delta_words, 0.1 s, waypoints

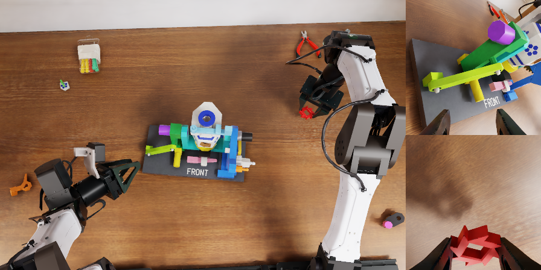R 303 861 411, -16 97 -17, 85 4 -53, 38. L -169 804 234, 72 33 62, 63 -68 -37, 38. Camera 906, 1 93 36, 100 -1 0

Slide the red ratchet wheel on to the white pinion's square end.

R right 14 up 33 near 12 tipaway 6 ccw 14 tipleft 10 close 14 L near 1 tipaway 0 open 1
